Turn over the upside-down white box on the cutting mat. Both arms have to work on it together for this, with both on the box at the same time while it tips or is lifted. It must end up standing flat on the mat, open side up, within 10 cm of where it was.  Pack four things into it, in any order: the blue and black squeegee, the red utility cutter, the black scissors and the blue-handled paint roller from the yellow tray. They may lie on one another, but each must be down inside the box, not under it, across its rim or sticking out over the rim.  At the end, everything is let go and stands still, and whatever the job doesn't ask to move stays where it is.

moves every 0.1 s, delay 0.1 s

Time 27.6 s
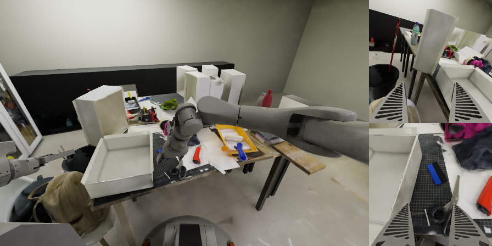C530 R481631384478590539594509533100e575551318 L364613380520540589596472491113e386564229 E500530

R530489510508522492500e483419520
R522489510509519496500e480445511
R503488504509514500500
R496496494505511501500
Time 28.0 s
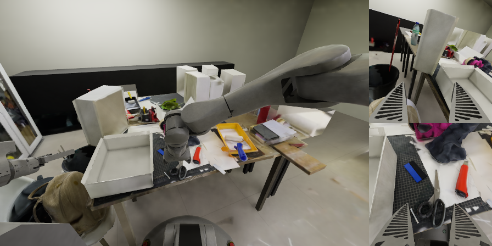C530 R490631383499587549600499504102e570525326 L363613380520540589596472491113e386564229 E500530

R500500494502507500500e482484502
R500499497503505500500e483486501
R498498498503505500500
R498500495502506500500
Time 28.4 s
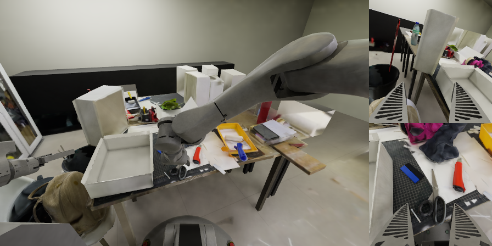C530 R490632381503585552600499495102e564521327 L363613380520540589596472491113e386564229 E500530

R501502494502506500500
R501503493502506500500e483493500
R503504492502506500500e483493499
R497498498502503500500
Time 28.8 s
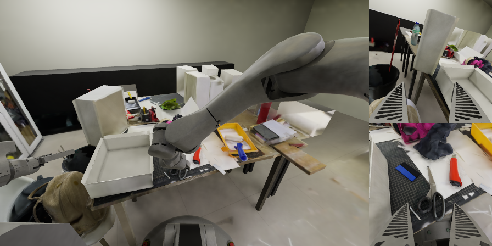C530 R491633378508584553599499487102e559521327 L363613380520540589596472491113e386564229 E500530

hold
R501498501
R502499501
R502499501
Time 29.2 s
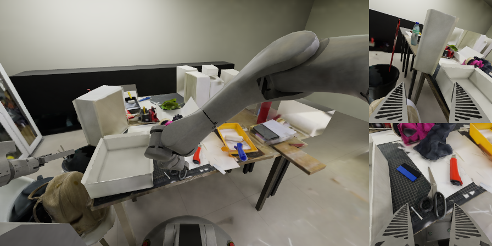C530 R490633378508584554599499486102e557520327 L363612380520540589596472491113e386564229 E500530

hold
hold
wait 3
R501507506
R502514510
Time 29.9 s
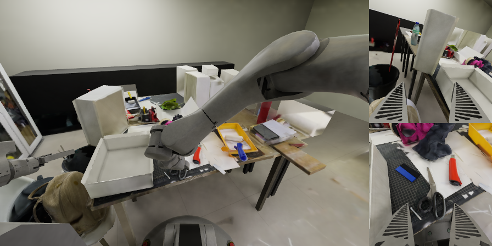C530 R491633379509584554599499485102e557520327 L363612380520540589596472491113e386564229 E500530

R502515507500500501500
R500514503
R500514503
R500513503
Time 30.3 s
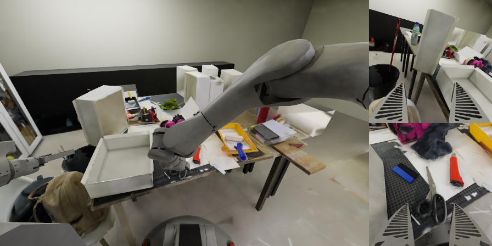C530 R492639382509584553599500484102e557524327 L363612380520540589596472491113e386564229 E500530

R499511501
R500509501
R500509501
R499508501
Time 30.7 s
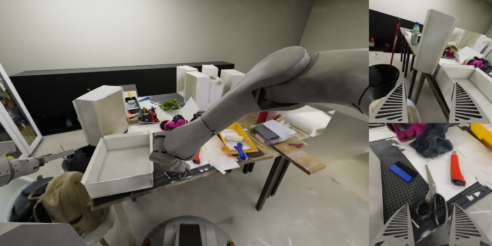C530 R492642383509584554599500484102e557526326 L363612380520540589596472491113e386564229 E500530

R499507500
R499508499
R499506499501499500460
R499503499501499500460
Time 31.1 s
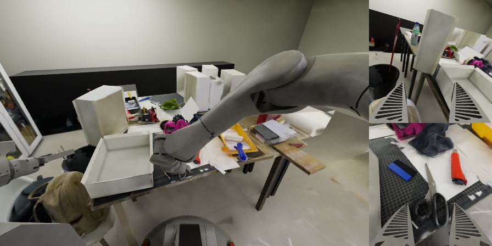C530 R492644382509584554599500484083e556527326 L363612380520540589596472491113e386564229 E500530

R499502500500499500460
R499502500500499500460
R499502499500499500460
R499502499500500500460
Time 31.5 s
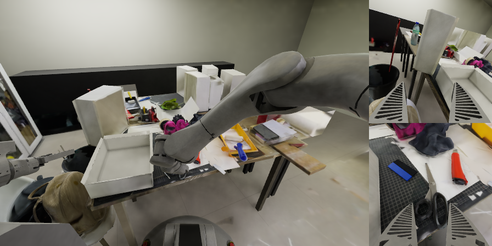C530 R492644383509584554599500485082e556528326 L363612380520540589596472491113e386564229 E500530

hold
hold
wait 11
R500488499
R500474499
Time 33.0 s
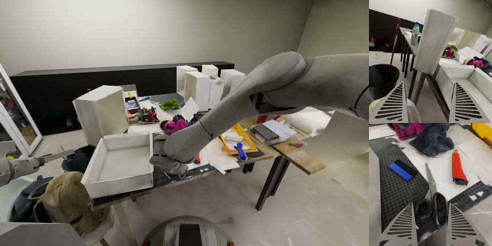C530 R492643382509584554599500485082e557525326 L363612380520540589596472491113e386564229 E500530

R499455501500498501490
R499444502500496502490
R497439504501495502490
R494439504501493502490
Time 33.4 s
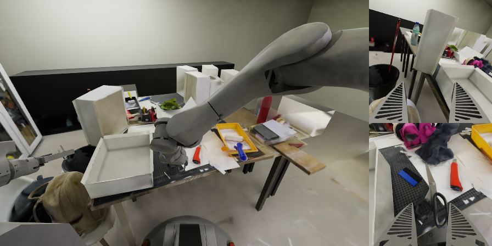C530 R490624382504584554600502490082e561515327 L363612380520540589596472491113e386564229 E500530

R482459504500493502490
R471478505500494503490
R464488503500494503490
R461493502500494503490
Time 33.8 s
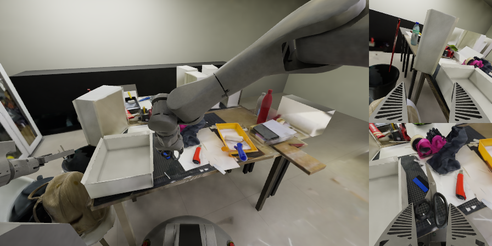C530 R483613383497584554600504499082e563507326 L363612380520540589596472491113e386564229 E500530

R461498501500494502490
R461499500500494502490
R473499499500496502490
R473499500500496502490
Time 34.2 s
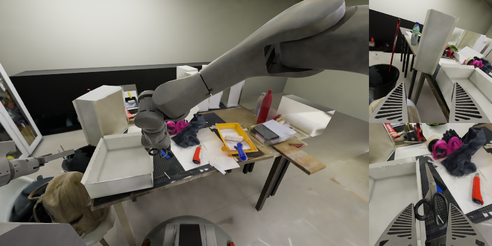C530 R468612384490584554600507507082e555510326 L363612380520540589596472491113e386564229 E500530

R465498501500495502490
R459498501500494502490
R473499500500496502490
R473499499500496502490e488515499
